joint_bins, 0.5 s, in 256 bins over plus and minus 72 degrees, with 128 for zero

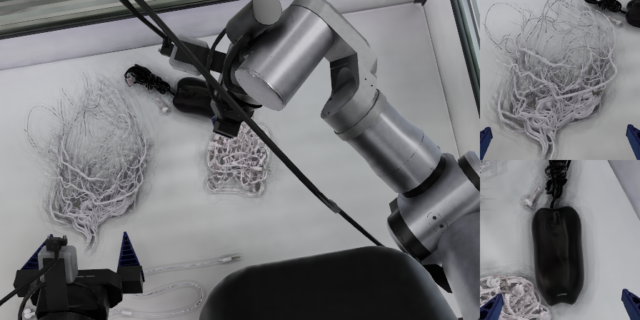R joints -47 -12 25 -86 -35 94 -111, 424 -9 97, 17 33 -93, 89 -45 1, 92. L joints 49 18 -12 -140 12 28 93, 243 219 96, 80 -13 -59, -14 -99 2, 103. Camera 141 18 1122, 17 -3 -99, -18 -98 0

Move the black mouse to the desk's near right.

122 129 143 154 122 103 126 179 128 128 128 128 128 128 128 255
